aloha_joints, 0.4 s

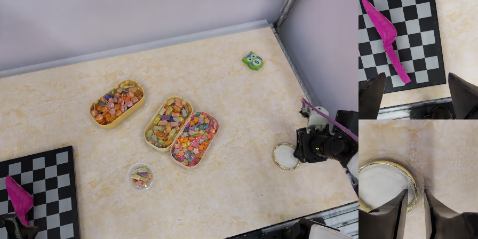R joints -32 80 39 -28 -11 -26, 229 -429 21, 40 -3 -92, -7 -100 0, 22. L joints 25 51 59 -63 21 27, 200 349 197, 62 -11 -78, -16 -99 1, 85. Camera 152 0 740, 36 -10 -93, -24 -97 1
[0.435, 0.894, 1.026, -1.108, 0.365, 0.477, 0.99, -0.565, 1.389, 0.680, -0.485, -0.193, -0.448, 0.25]

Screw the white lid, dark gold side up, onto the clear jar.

[0.435, 0.894, 1.026, -1.108, 0.365, 0.477, 1.00, -0.567, 1.391, 0.678, -0.479, -0.196, -0.449, 0.00]
